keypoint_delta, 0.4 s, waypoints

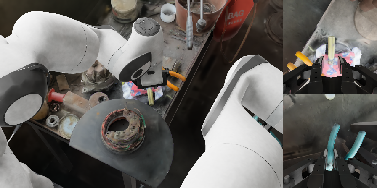R 337 801 339, 0 100 1, -66 0 -75, 11. L 30 977 570, 5 100 4, -99 5 -12, 30. Camera 1102, 0 88 48, 100 0 0

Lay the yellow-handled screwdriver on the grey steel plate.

R502495500493500488508500506 L501500500506499501497499500
